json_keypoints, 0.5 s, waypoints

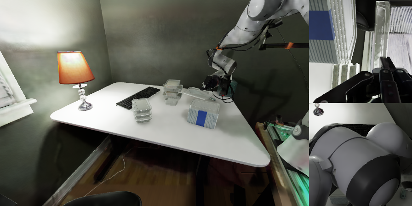R 396 -219 168, 28 95 -11, 3 11 99, 2. Camera 323 506 414, 43 -78 -45, -87 -48 0
{"arm": {"points": [362.9, -333.3, 181.7, 395.6, -219.9, 157.6, 396.3, -217.5, 179.1]}}

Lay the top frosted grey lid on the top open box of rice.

{"arm": {"points": [426.8, -328.4, 287.8, 509.8, -255.2, 240.3, 514.6, -251.1, 259.3]}}
